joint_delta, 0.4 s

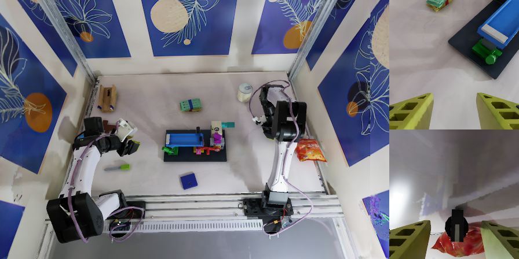R joints -5 132 100 -83 25 -43, 330 -412 24, -43 -38 -82, 69 -72 -2, 51. L joints 11 62 43 -43 39 51, 259 248 143, 46 -55 -69, -75 -66 1, 44. Camera -169 -15 949, 51 1 -86, -2 -100 -2

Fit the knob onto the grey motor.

R499490494513494503501 L500500500500500500501
